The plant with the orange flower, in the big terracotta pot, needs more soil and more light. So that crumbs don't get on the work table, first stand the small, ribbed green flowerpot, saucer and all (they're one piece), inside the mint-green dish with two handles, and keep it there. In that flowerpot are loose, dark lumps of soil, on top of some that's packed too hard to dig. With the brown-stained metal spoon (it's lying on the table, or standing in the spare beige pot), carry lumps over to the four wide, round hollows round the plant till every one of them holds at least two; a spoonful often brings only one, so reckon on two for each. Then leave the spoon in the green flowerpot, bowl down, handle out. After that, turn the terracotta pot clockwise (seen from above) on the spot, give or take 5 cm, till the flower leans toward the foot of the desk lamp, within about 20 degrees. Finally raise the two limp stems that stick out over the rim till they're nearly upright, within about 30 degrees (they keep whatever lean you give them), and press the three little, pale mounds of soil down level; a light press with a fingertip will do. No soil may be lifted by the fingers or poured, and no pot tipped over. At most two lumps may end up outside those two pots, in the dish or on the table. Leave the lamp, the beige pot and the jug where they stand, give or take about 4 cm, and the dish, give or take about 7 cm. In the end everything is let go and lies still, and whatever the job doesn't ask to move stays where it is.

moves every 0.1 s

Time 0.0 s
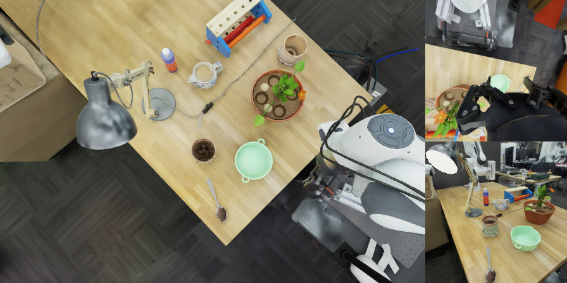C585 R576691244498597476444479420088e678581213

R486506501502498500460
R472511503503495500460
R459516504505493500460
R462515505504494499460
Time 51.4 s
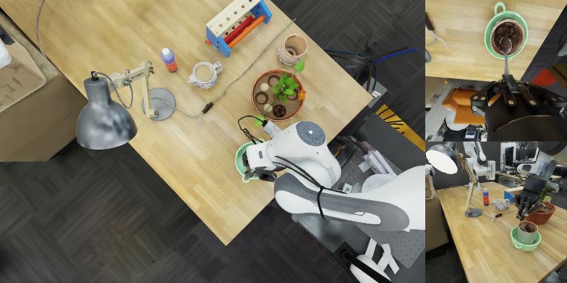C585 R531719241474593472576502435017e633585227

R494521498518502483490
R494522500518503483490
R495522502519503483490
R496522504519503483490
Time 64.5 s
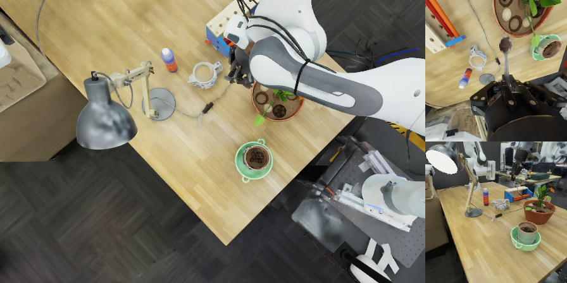C585 R515695316471593479537490408017e620599252

R524482389483478523490e558455473
R532480381486477524490e563454464
R541483379490478524490e564455456
R549490384494480522490e563460449
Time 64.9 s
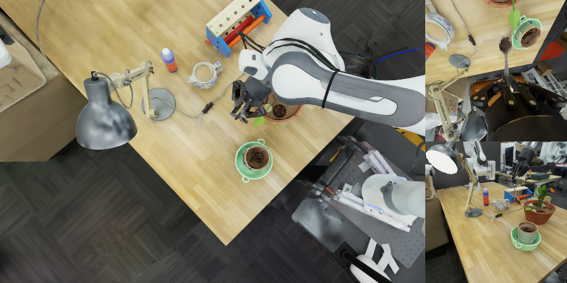C585 R519690284460580454560485421017e632590247

R555498395498483520490e559465445
R558507411502486517490e553472444
R556513429505490514490e547478447
R549515447507494512490e539483453
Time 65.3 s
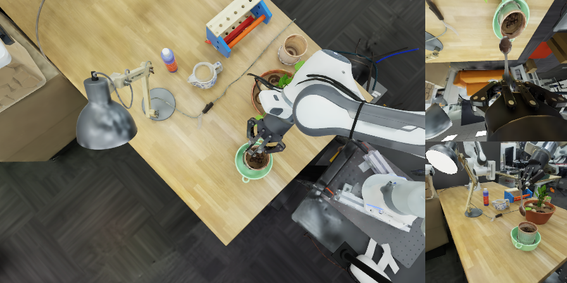C585 R530691257457571443574491433017e643583236

R540513466507497509490e531488461
R530509485507500506490e522492470
R521506497507501504490
R514504502506502503490
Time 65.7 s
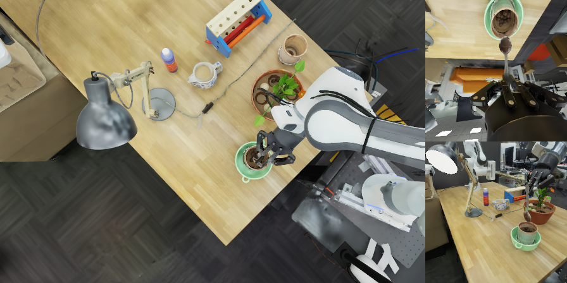C585 R536693250456570443576495435017e647581230

R510503503505502503490
R509504502505502503490
R509504502505502503490
R509504501504502502490
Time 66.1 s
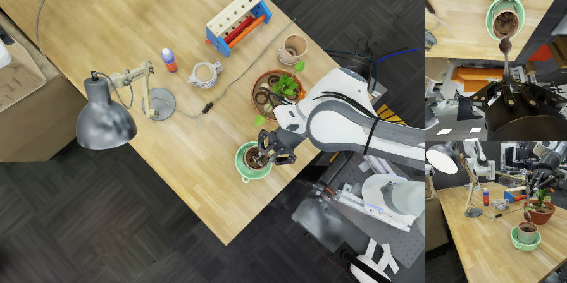C585 R537693251454570445576498434017e648581229

R508502500503501501490
R505500499
hold
hold
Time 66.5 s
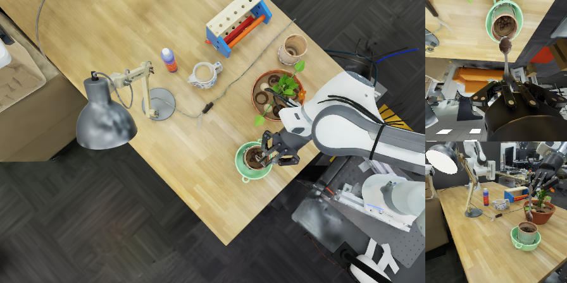C585 R539693251453571448575501434017e650580227

R498500500
R498501501
R498501501
R498501501
R498501501
R498501500
R498501500
R498501500
R497501501
R497500501
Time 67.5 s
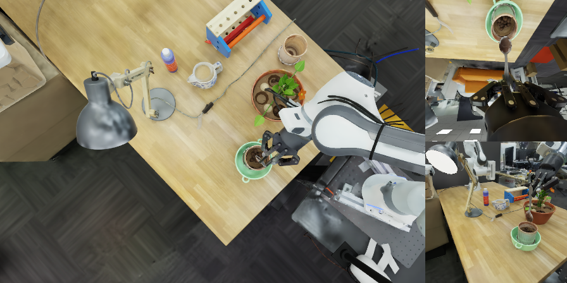C585 R540694251453571447575500434017e650580227

R497499501
R498499501
hold
hold
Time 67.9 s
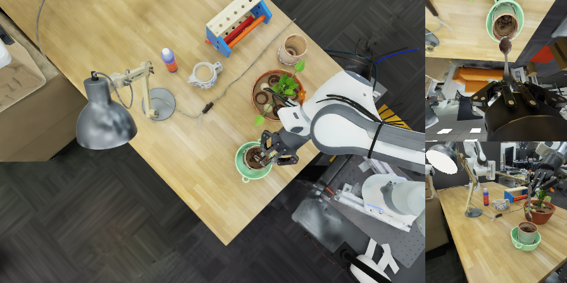C585 R539694251453571447575500434017e649581228

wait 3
R498514496496496504490
R495528492491492508490
R495531491490492509490
R496539495490494506490
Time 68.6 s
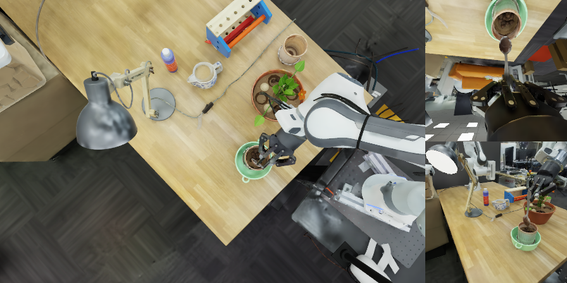C585 R538700249453566442578501438017e645582233

R497542499493497504490
R497539500496498502490
R496537501499500500490
R492528498507501495490
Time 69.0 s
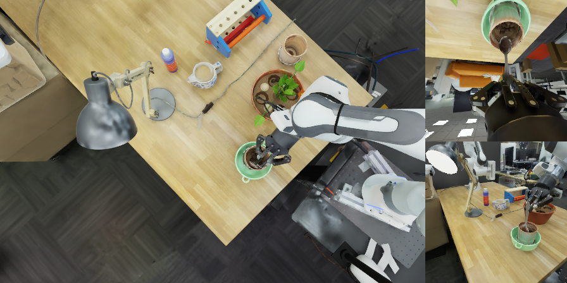C585 R539712249453563438580499440017e639586242

R488519493514501491490
R484511487519500488490
R485507482522500485490
R489508483522500484490
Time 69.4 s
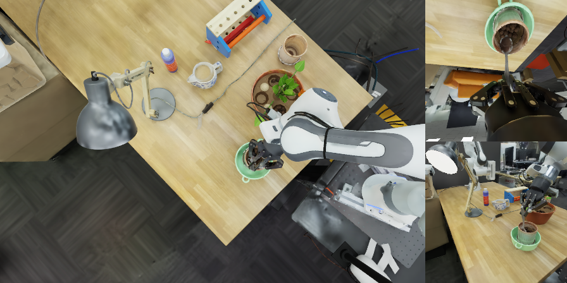C585 R534717246461576449580501440017e636586240

R493509487522501485490
R496509490520502486490
R496509493520502486490
R497511494519503486490
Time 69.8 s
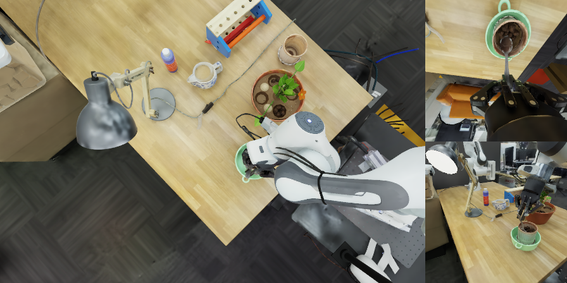C585 R532720243474590466581501441017e634586236

R497513494519503486490
R496515495519503486490
R495516496519503486490
R493516497520503486490
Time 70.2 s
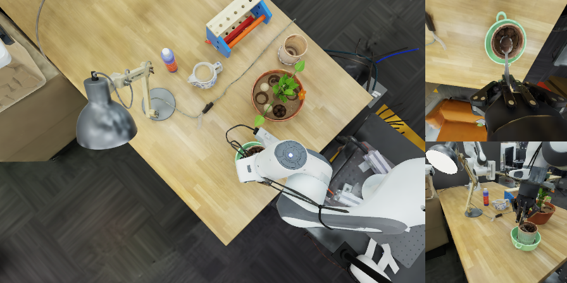C585 R531723240487598485581501441017e630587234

R493516499520503486490
R495515501519503486490
R495514503518503485490
R497514504517503486490
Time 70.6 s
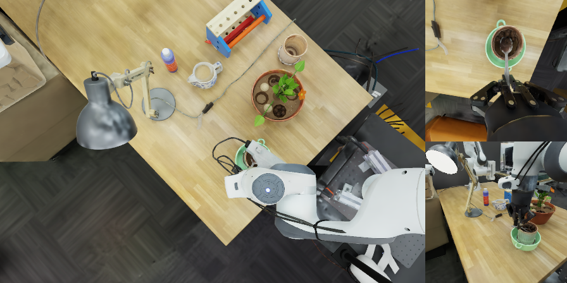C585 R530728238500600503581502441017e623591232

R498514503516503486490
R498513502515502487490
R499512501515502488490
R500507503508502493490
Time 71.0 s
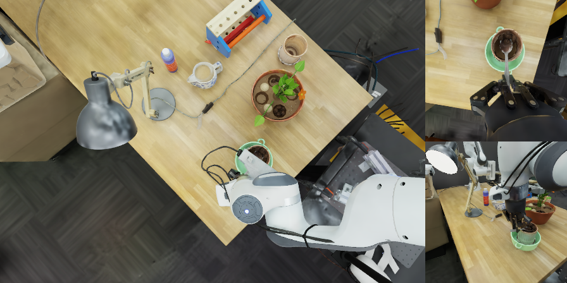C585 R529731238510598515581500441017e617594230

R501501503502502497490
R502498505
R503496505
R503496502
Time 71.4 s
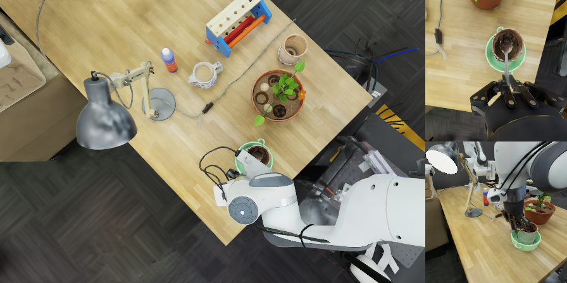C585 R528732238512598516580500440017e615596230

R504497501
R501497498505501496490
R498498494509501493490
R494496490510501492490
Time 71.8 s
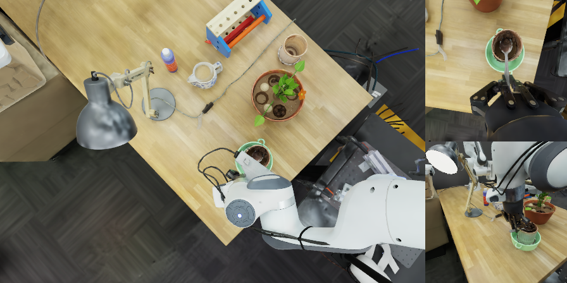C585 R528731238514597518580499440017e615596229

R491497486511501493490
R489499486513501492490
R488500489515501491490
R487501492516501491490
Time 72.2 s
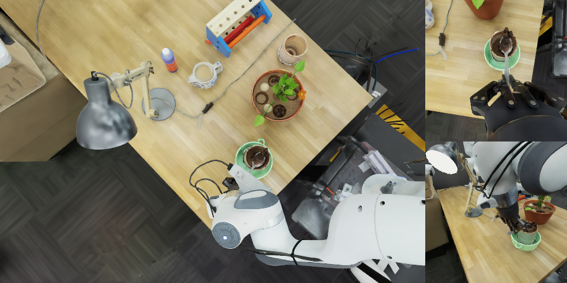C585 R527729233524593529580498440017e610600225

R487503495513501494490
R489506498513501494490
R491509501514501493490
R493509502515501492490
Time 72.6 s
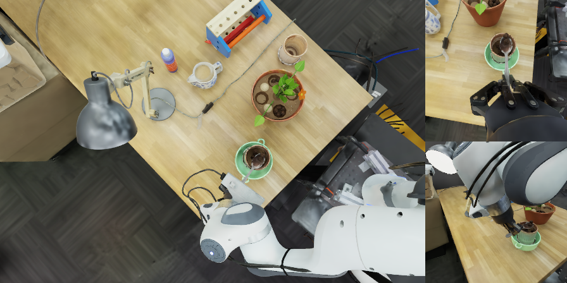C585 R526730231530588537580498440017e605604222

R492510502513501493490
R492510502512501493490
R493508503509500496490
R493505503507500498490
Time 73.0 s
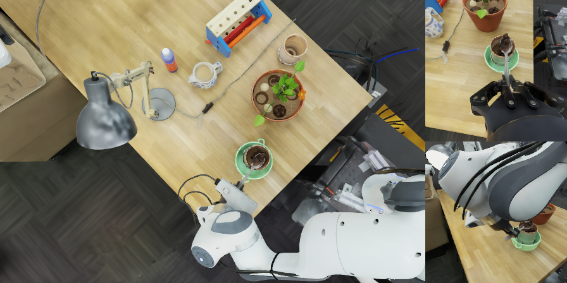C585 R525733231537582545580497440017e599611218

R494502503505500500490
R495499503505501501490
R496498502504500501490
R497498502504500501490
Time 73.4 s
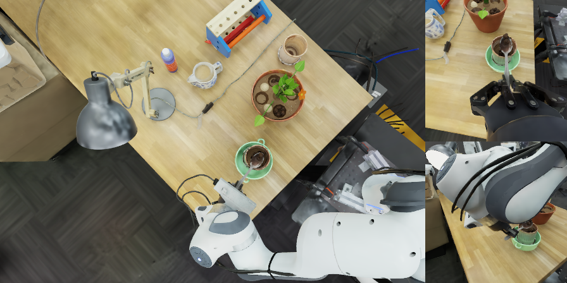C585 R524733231537581546580498440017e598612218

R498500500503500500490
hold
hold
hold
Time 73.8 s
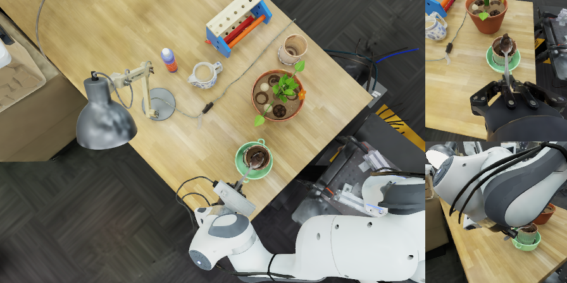C585 R524733231537580548580499440017e598613217

hold
hold
hold
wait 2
R511485515
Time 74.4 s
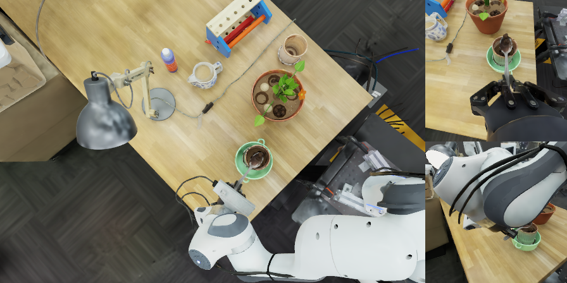C585 R524733232537579548580500439017e598613217

R521471530
R533469536499497500490
R544471535498493500490
R546478527497491501490
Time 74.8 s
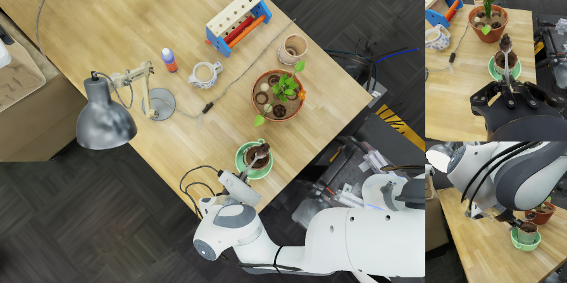C585 R529727241538578550580500440017e603607220

R550489520497487502490
R553496516496485502490
R556500516496484502490
R546500512495487501490
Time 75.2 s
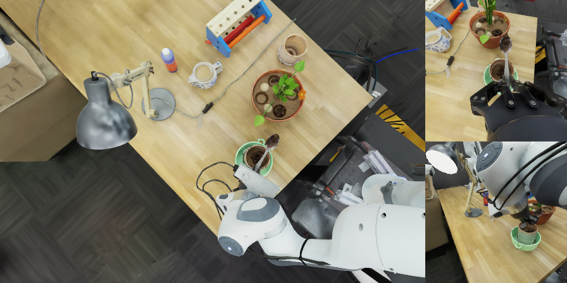C585 R541726247532578553586500449017e612598222

R546497514495487502490
R545495516495487502490
R546495518495486502490
R550494519495486502490
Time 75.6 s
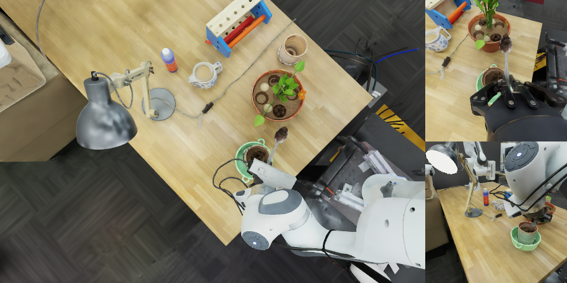C585 R552726253527579555591499458017e621591223

R552494520495486502490
R551494519495486503490
R551493520494485503490
R550493521493485503490
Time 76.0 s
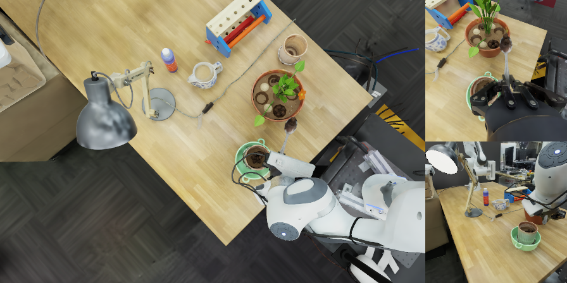C585 R564725260520580557595498468017e632586225

R544493518493486503490
R540491521490486504490
R535490524487485504490
R529489529485485505490
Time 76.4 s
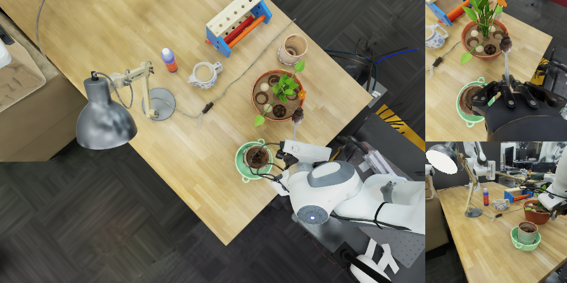C585 R574724269513584553598497480017e644582227

R524488532484485505490
R521488531484486506490
R519489529483486506490
R517488522480486506490
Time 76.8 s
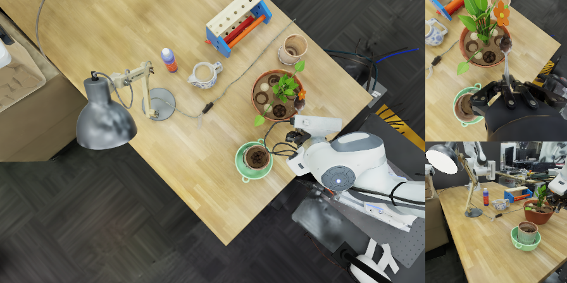C585 R579722282506591541600497491017e654580229

R514486516476487506490
R508484508474488506490
R504483502474489506490
R499482500474490506490
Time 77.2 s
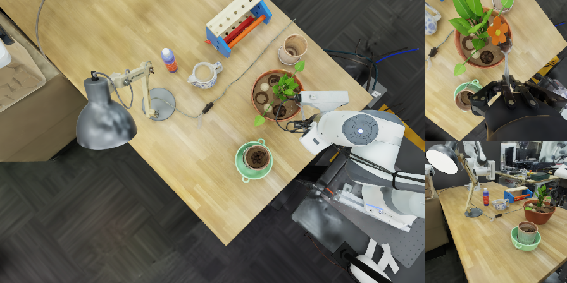C585 R583719287502598520600498499017e660580231

R497481501475491504490
R495478506475493503490
R492477510476496503490
R492480513479497502490
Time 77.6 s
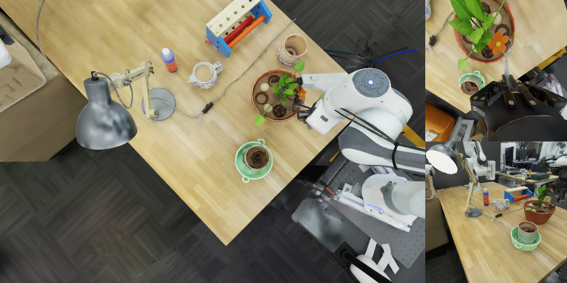C585 R583713289500600491600501504017e660580234

R492486514483498502490
R493492513486498501490
R494496510489498501490
R494498508492498501490
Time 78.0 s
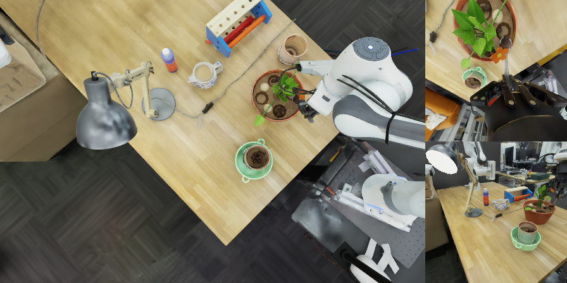C585 R583709292500598478600501504017e655581236

R496499507493498500490
R498500507493499500490
R499500509493500500490
R500501509494500500490
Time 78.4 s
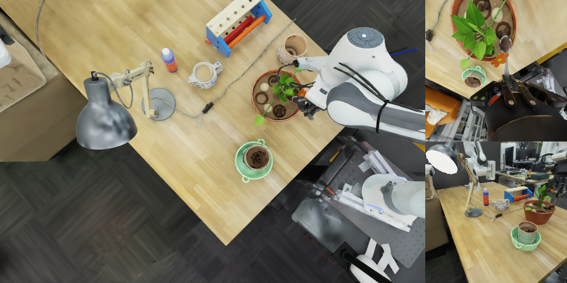C585 R583709294502596472600499504017e650582237

R499501507496500501490
R499501504497499501490
R498500502498499502490
R498499501498500503490
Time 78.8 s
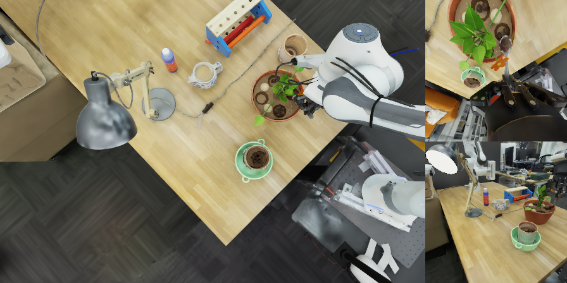C585 R583710295504596471600498505017e647582238

R498498501498500503490
hold
hold
hold
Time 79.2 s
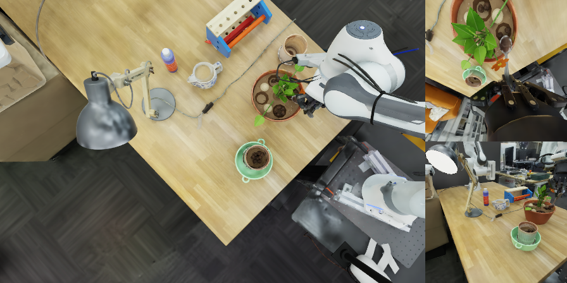C585 R582709296502595469600500505017e647582238

hold
hold
hold
R507485486503500500490
R514468472505500500490
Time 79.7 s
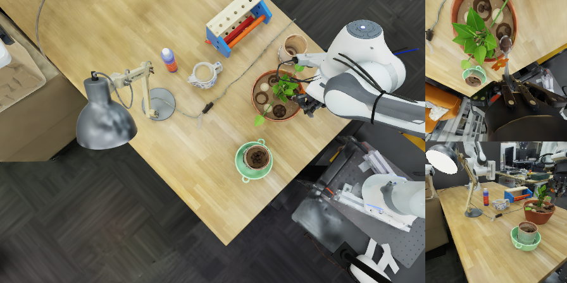C585 R582709296501595469600500505017e647582238

R518464459506501500490
R519464448505502502490
R521469444504502503490
R519480456503502503490
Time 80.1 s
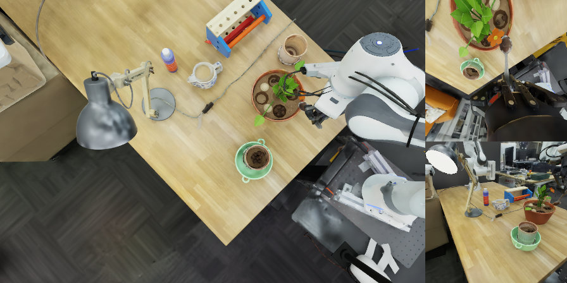C585 R586700284503596473600499506017e664580233

R504485462500508503490
R489488466497513503490
R481491470496514503490
R471492472494517503490
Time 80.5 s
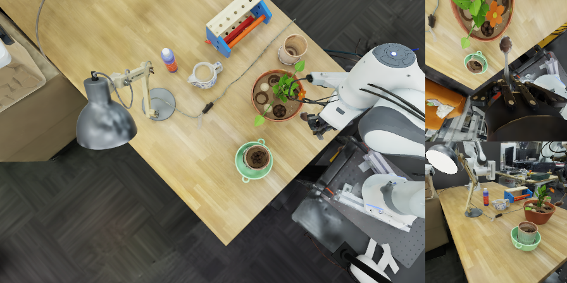C585 R583696275497595469600502497017e672580231

R464493473493519503490
R466495479494517503490
R461495483493518503490
R457496485493520502490
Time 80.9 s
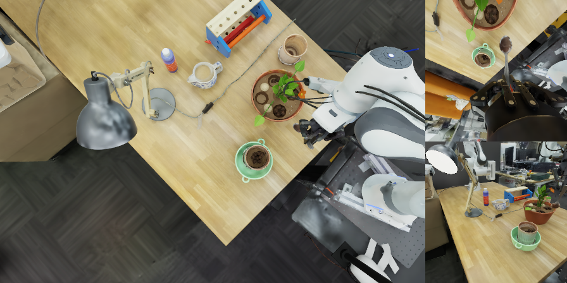C585 R574693267488591461598505481017e671580231

R462499490494518501490
R460499489494519501490
R457499488493521502490
R464500491495517501490
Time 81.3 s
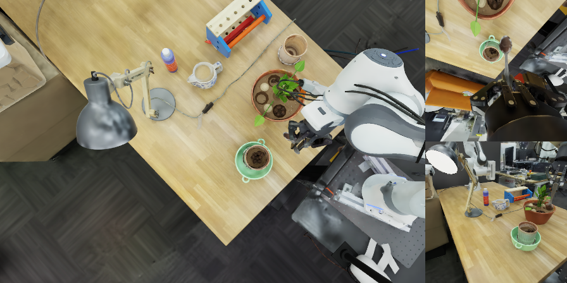C585 R563691262478587455593505464017e666580232

R462500490494519501490
R459500489492521501490
R467501492494517501490
R468503491494517501490
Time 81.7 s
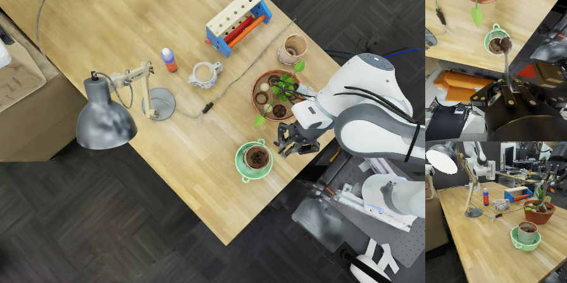C585 R553689258468581451586504450017e662580232

R469503492494517501490
R469503491494517501490
R474507491495513501490
R479510492496510501490
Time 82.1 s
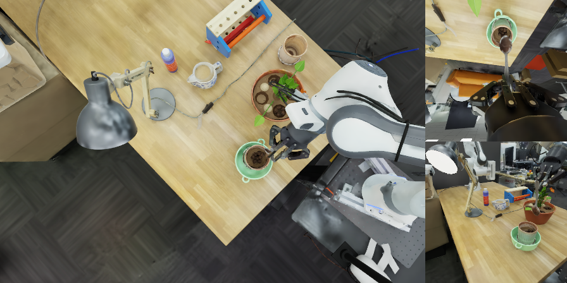C585 R545689255460576449579502439017e659580232

R483512494496507501490
R487512497498505501490
R489512498499504501490
R490511499500503501490
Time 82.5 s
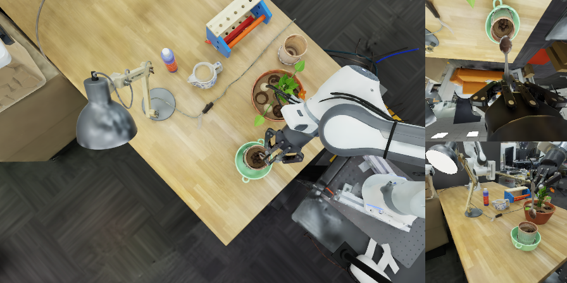C585 R542691252456573447577499436017e656580232

R490511498500503502490
R491511498500502502490
R493510499
R495509501
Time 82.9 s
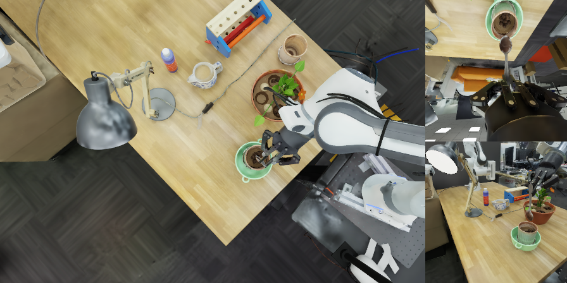C585 R539692251454570445576500435017e653580232

R497507502
R498506502
R499506502
R499506502
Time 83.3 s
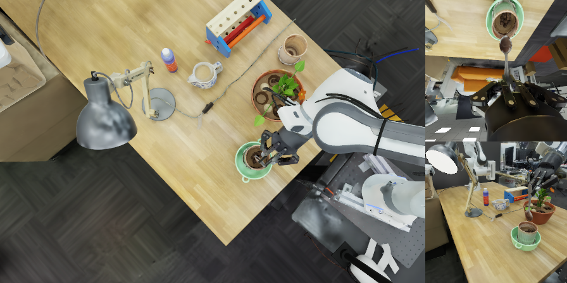C585 R539692251454570446576500435017e652581232

R500506502
R500505502
R501503501
R502501501
